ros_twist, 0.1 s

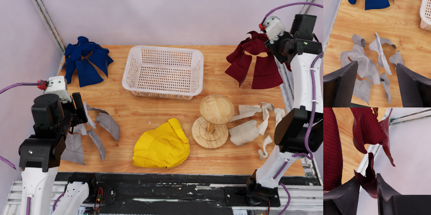R 485 -420 264, 75 -6 -66, 42 -72 54, 25. L 216 327 281, 87 16 -46, 18 -98 -1, 60. Camera -170 13 951, 51 3 -86, 2 -100 -2

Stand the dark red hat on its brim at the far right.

right_twist: {linear: {x: 0.041, y: -0.024, z: -0.102}, angular: {x: 0.22, y: 0.01, z: -0.01}}
right_gripper: {position: 0.000}
left_twist: {linear: {x: 0.000, y: 0.000, z: 0.000}, angular: {x: 0.00, y: 0.00, z: 0.00}}
left_gripper: {position: 0.060}
